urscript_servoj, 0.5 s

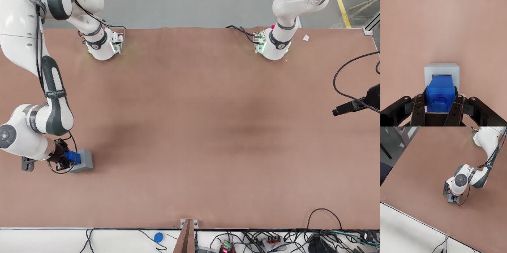R joints 10 34 -14 -92 10 127 68, 692 -20 123, -2 -1 -100, -96 -27 2, 47. Camera 873 536 1046, -33 0 -94, 1 100 -1
servoj([0.1678, 0.6003, -0.2434, -1.6085, 0.1694, 2.2083, 1.1858])
rq_move(117)

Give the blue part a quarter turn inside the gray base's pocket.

servoj([0.1657, 0.6161, -0.2419, -1.5937, 0.1714, 2.2102, 1.1854])
rq_move(235)
